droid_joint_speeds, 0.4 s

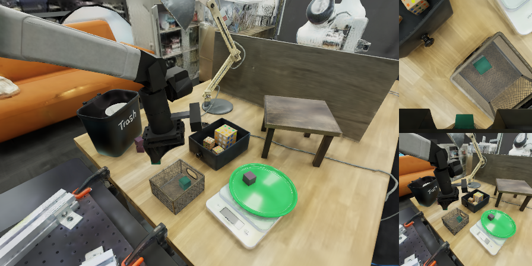R joints -7 130 105 -59 5 41, 427 -37 92, 10 -10 -99, -74 -67 -1, 22. Camera 188 -396 473, 62 52 -59, 64 -77 0

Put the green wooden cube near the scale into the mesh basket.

[-0.22, -0.01, -0.16, 0.15, -0.09, -0.73, 1.00]
